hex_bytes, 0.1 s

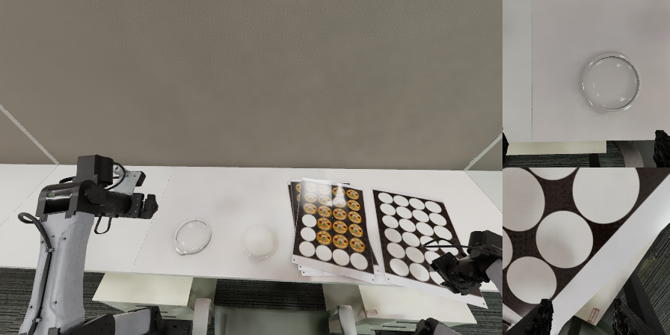R 602 762 211, 9 98 17, 39 12 -91, 41. L -350 532 346, 3 88 48, 100 0 -7, 94. Camera 856, -2 73 69, 100 2 0

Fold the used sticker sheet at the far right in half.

80883E85E7C27D08DFA2B800800800800800800000
